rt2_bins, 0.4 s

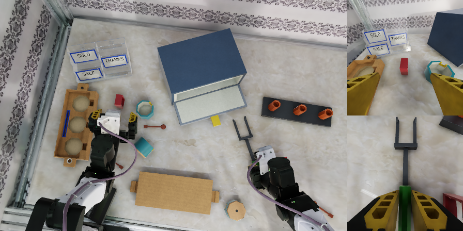R 281 -185 17, 48 20 -86, 39 -92 0, 20. L 384 299 78, 93 7 -37, 5 -100 -7, 93. Camera 188 83 946, 24 3 -97, 13 -99 0

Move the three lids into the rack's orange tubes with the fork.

0 128 128 129 129 126 128 124 128 128 128 128 128 128 0
